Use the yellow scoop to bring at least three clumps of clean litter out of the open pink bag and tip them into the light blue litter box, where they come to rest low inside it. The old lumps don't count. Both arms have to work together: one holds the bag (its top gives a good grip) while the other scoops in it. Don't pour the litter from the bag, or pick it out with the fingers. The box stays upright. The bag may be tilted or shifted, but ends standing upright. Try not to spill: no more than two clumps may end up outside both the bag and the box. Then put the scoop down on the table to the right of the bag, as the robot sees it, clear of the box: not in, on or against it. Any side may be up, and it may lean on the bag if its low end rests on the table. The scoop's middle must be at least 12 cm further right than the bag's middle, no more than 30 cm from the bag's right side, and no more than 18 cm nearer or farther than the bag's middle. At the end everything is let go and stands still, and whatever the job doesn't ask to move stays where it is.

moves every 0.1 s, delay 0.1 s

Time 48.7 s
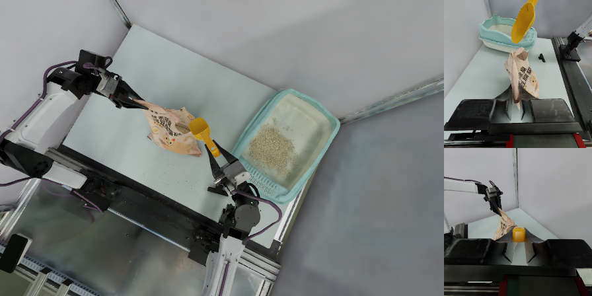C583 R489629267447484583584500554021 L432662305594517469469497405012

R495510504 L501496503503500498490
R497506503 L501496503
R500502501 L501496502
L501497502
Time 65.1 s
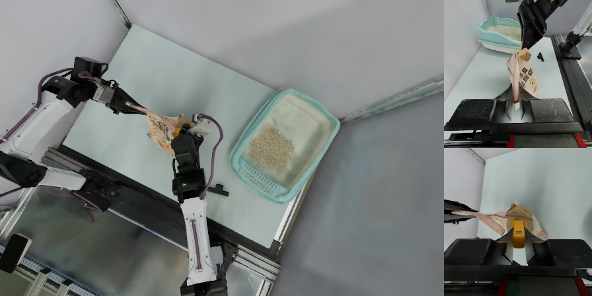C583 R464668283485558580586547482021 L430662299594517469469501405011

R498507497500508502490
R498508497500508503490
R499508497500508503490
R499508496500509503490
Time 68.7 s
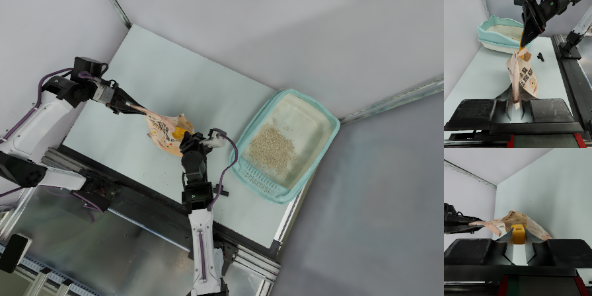C583 R470667282490544590571566476021 L430662299594517469469501405011

R500503499
R500502499
hold
hold
hold
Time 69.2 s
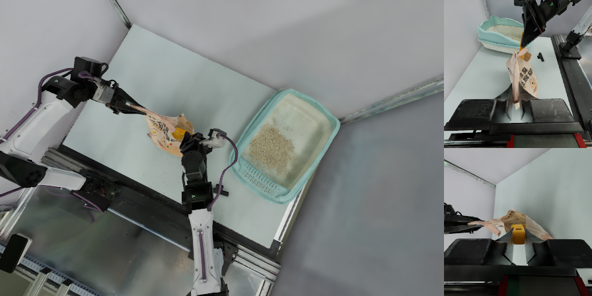C583 R470668282490544589572565475021 L430662299594517469469501405011

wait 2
R498499498501499499490 L499500497501500499490
R497498496502498498490 L498499494502500499490
R494496492504497497490 L495497489504500498490
R492492490506496495490 L494496485506500497490
R490491488507495493490 L493496483507500497490
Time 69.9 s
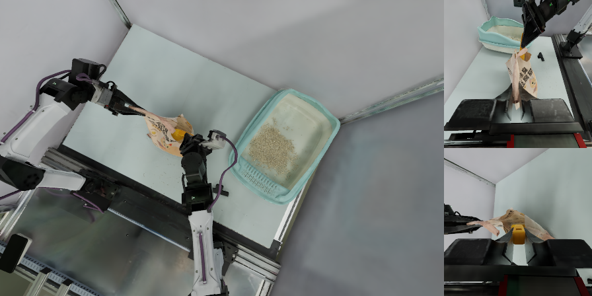C583 R469668280490544589572565476021 L429661298594517470469504405011

R491490489507495492490 L493496481508500496490
R492490491507495490490 L494496482508500496490
R492489491507494490490 L495496482508501496490
R491489491506493489490 L495497483508501496490
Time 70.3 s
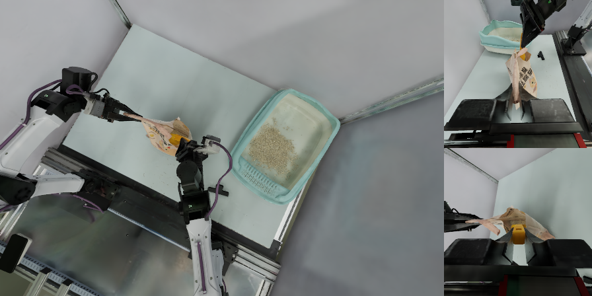C583 R466666275487541590577562483021 L426659292595517473470513405011

R491489491506492489490 L496497483508501496490
R490491490504491489490 L496498482508502495490
R490494489502491488490 L496498482508502495490
R490497489500490488490 L496499483508502495490
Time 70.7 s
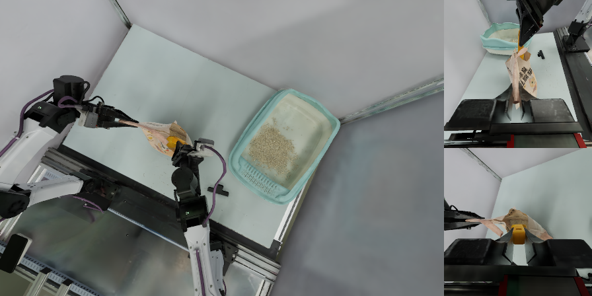C583 R463662272484538591582556492021 L423659286595517474471521407011

R490497489499490488490 L497499483508502495490
R491496490499491490490 L498499486507502495490
R491494491499492491490 L499500489505502496490
R493494493500494494490 L502500494503502497490
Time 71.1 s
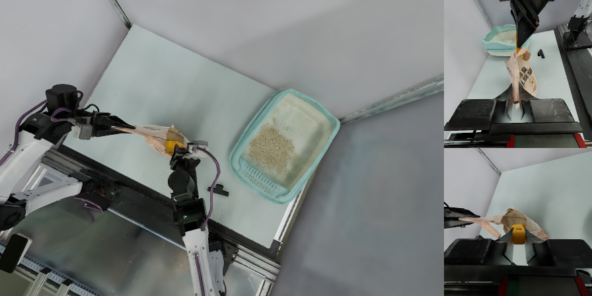C583 R461663270482539590587548497021 L421658281596515476472529408011

R494495495499495495490 L503500498502503497490
R495496497499496497490 L504500500501503498490
R496497497499496497490 L504500500501503498490
R495497497499497498490 L504500500501503498490
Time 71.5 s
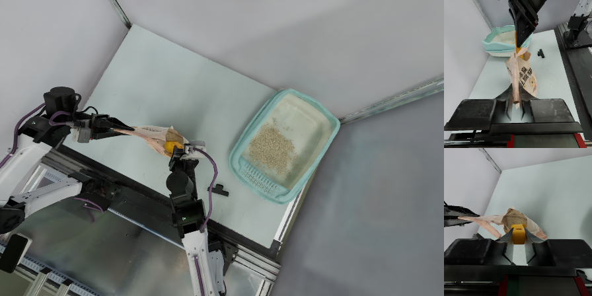C583 R461662269481540590589546499021 L421658280596515476473530409011

R495497497499497498490 L504500500501503498490
R496498497499497499490 L504500500501502498490
R496499498 L504500501
R497500498 L503500502
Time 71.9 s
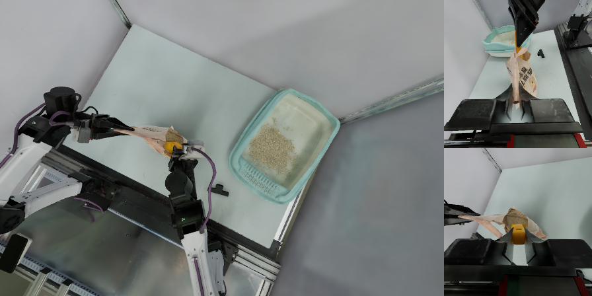C583 R460661269480540590590544500021 L421658280596515476472530409011

R497501499 L503500501
R497501499 L502500501
R497501499
R497501499
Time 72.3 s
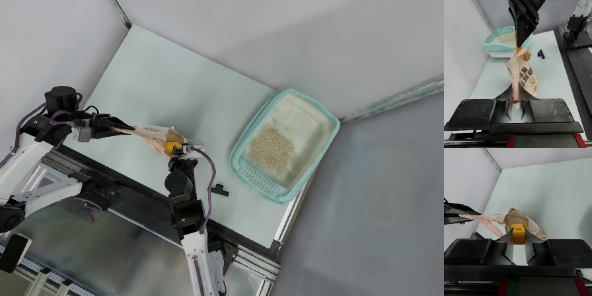C583 R460661269480540589590543500021 L421658280596514475472531409011

R497501499
R497501499
R497501499
R497501499
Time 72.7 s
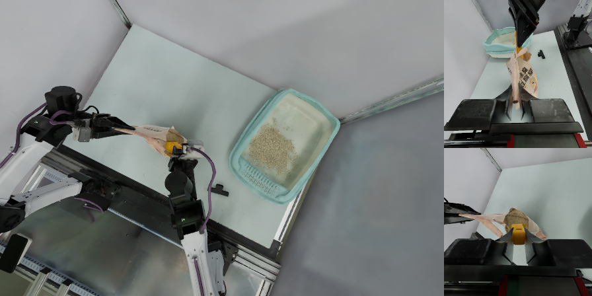C583 R460661269480540589590543500021 L421658281596513475472531409011

R498501499
R497502499498498500490
R497502500496498500490
R497504500494497499490
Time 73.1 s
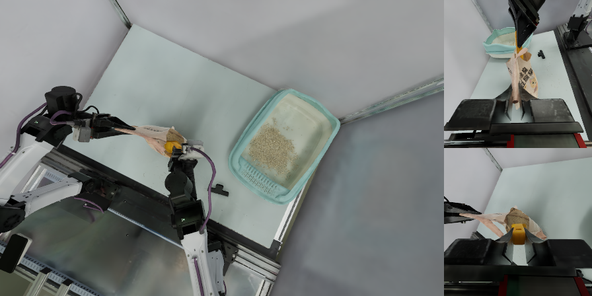C583 R460660268479540589590544501021 L421658280596513475472532409011

R497506501491497499490
R498511501489497498490
R499513501488497497490
R499517500489498497490
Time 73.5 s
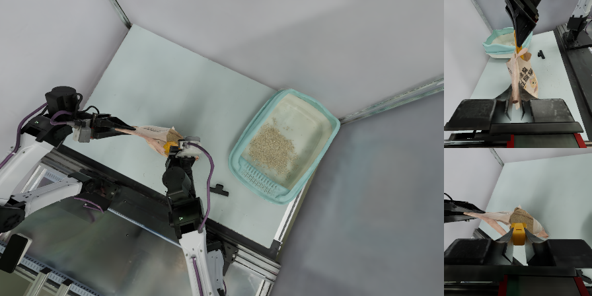C583 R458659269475545586590544503021 L422658280596513475472532409011

R499520501491499497490
R500522500493500497490
R499524500495500497490
R500523497498501497490
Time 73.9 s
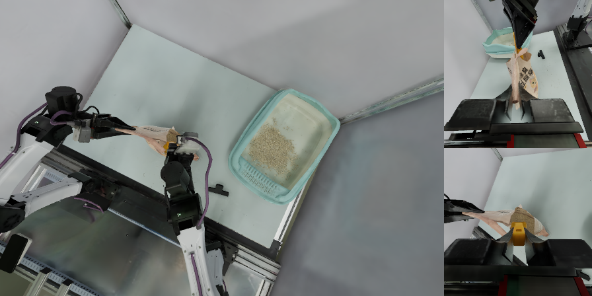C583 R457659270475548584590544502021 L422658280596513475472532409011

R501523496501502497490
R502523494503502497490
R504516493506503498490
R506508494509504498490
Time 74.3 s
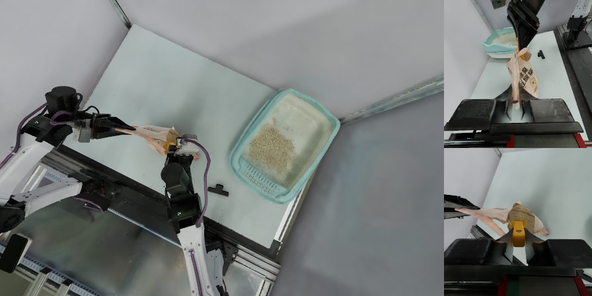C583 R456664268474548584590543503022 L422658280596513475472532409011

R506507495510505497490
R505507497510505497490
R505507499510505496490
R506507500509504496490
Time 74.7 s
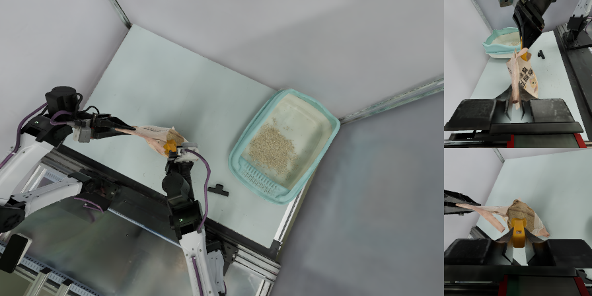C583 R456665265475542587590543505021 L422658280596513475472532409011

R506505501509504496490
R507504502507504497490
R507502503505505497490
R508502504504505498490
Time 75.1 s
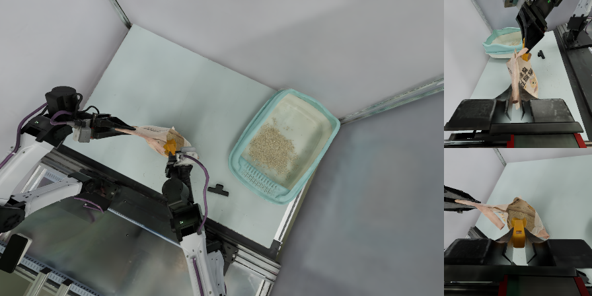C583 R455666264475538589591542508021 L421658280596513475472532409011

R508502504504505498490
R508502504504505498490
R508501505503505498490
R508500505502505498490
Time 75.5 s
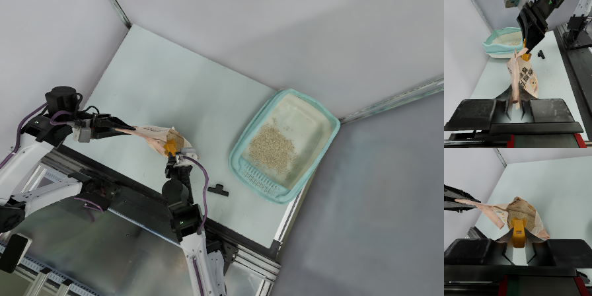C583 R455667264475537590591541508021 L421658280596513475472532409011

R507499505502504498490
R507499504502504498490
R507499504502503498490
R507500504501503499490
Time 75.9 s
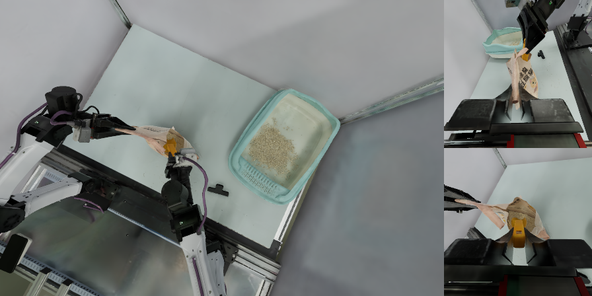C583 R455667264476535590591541508021 L421658280596513475472532409011

R506500503
R505501502
R503501501
R501501501
